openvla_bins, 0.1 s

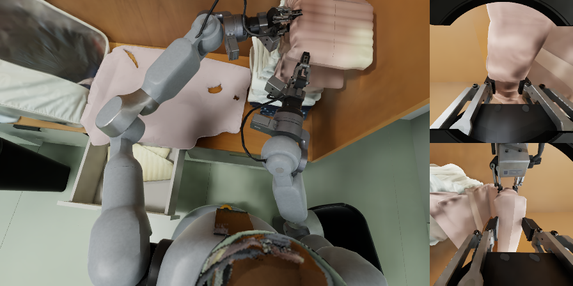R 246 -241 609, 29 -93 22, -3 -24 -97, 44. L 264 -357 634, 99 -13 -1, 4 26 97, 35. Camera 1280, 0 -30 -95

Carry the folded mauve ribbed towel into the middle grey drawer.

127 127 125 128 128 128 0 127 127 125 128 128 128 0
